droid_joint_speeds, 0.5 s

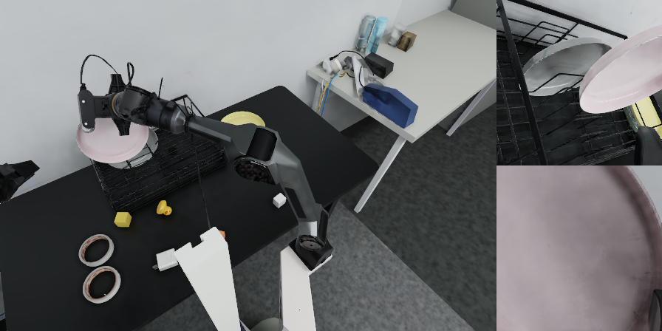R joints 38 114 -119 -36 49 -24, 510 -34 334, 84 10 -53, 53 -35 77, 3. L joints 11 91 -76 -71 59 39, 425 190 326, 58 -72 -39, -34 -64 69, 23. Camera -146 18 802, 50 -36 -79, -59 -81 0

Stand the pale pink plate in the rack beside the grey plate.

[-0.03, 0.09, -0.02, -0.13, -0.09, -0.10, 1.00, 0.00, 0.00, -0.01, 0.00, 0.01, 0.00, 0.75]
